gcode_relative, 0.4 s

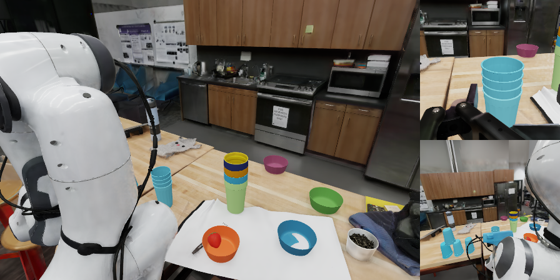R 279 -280 178, -26 -96 -8, -97 26 0, 88. Camera -299 156 653, 47 -77 -43, -86 -51 -4

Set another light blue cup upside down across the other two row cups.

G91 G1 X-4.1 Y-7.8 Z-3.7 A-0.1 B0.2 C0.0 S87.8
